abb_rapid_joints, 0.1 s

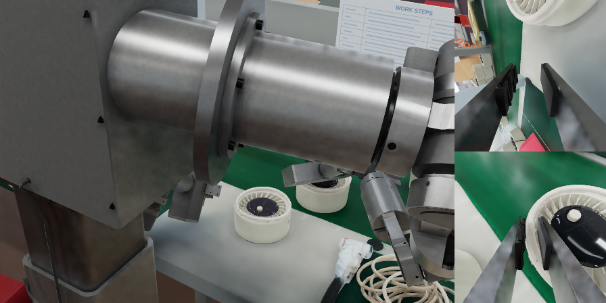R joints 133 -78 -120 -47 41 41 -26, 690 -57 79, 52 56 -65, 73 -68 0, 13. L joints 60 95 -4 -71 18 101 -13, 472 93 116, 77 15 -63, -62 -10 -78, 25. Torso joints 137. Base. Camera -445 -534 887, 73 46 -51, 53 -85 0
T_ROB_R: MoveAbsJ [133.2,-78.3,-120.3,-47.0,41.4,40.8,-25.9], vmax, fine, tool0;
T_ROB_R: g_MoveTo 13.0;
T_ROB_L: MoveAbsJ [60.0,94.9,-3.8,-70.6,18.3,101.5,-12.9], vmax, fine, tool0;
T_ROB_L: g_MoveTo 24.6;
Set_torso [137.1];
Set_base [0.0,0.0,0.0];

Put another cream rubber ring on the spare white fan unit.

T_ROB_R: MoveAbsJ [133.2,-78.4,-120.2,-47.7,40.9,41.5,-25.2], vmax, fine, tool0;
T_ROB_R: g_MoveTo 24.2;
T_ROB_L: g_MoveTo 24.0;
